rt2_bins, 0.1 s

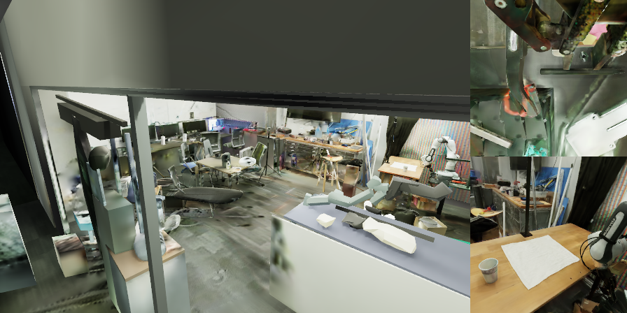R 203 -160 -64, -58 1 -81, 1 -100 -2, 24. Camera 66 5241 1471, 65 -70 -29, -73 -68 0

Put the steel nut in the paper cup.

0 128 128 127 128 128 128 184
